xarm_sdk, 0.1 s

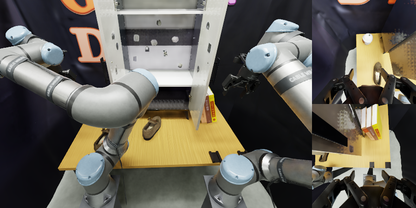R 246 -335 430, 17 18 -97, 2 -98 -18, 88. L 377 527 431, 48 -3 -88, -2 -100 2, 88. Camera -342 28 791, 82 1 -57, 0 -100 0
right.set_servo_cartesian([245.6, -334.9, 430.3, -169.4, -10.0, -0.4])
right.set_gripper_position(850)
left.set_servo_cartesian([377.1, 526.7, 431.1, 178.8, -28.5, -0.8])
left.set_gripper_position(850)

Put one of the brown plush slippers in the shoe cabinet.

right.set_servo_cartesian([160.0, -322.8, 417.7, -171.9, -1.0, 0.3])
